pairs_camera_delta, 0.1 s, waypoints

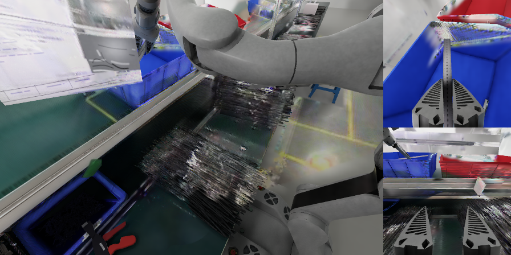R 333 -237 961, -78 -6 62, 55 -54 64, 119. L -211 -345 821, -30 19 94, 91 36 22, 27. Base. Camera 818, 0 -77 -64

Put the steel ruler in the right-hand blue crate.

R: position x=+0 y=+0 z=+0 grip=-1 | L: position x=-13 y=+27 z=+27 rotation rx=-1.7 ry=+0.7 rz=-5.1 grip=-27 | base forward=+0 left=+0 turn_left=+0.0
